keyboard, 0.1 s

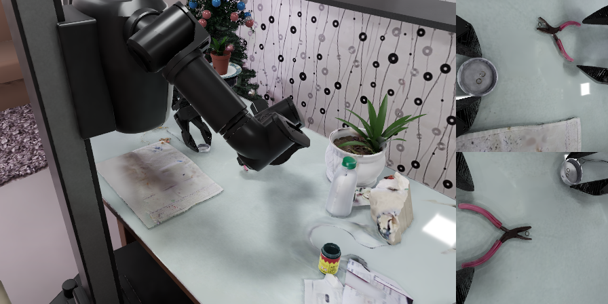R 88 782 1176, -27 82 51, 88 0 47, 92. L -92 791 1286, 44 71 -55, -78 0 -63, 48. Camera 803, 0 53 85, 100 0 0

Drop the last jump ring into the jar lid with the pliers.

R> f2 w1 x1 L> x8
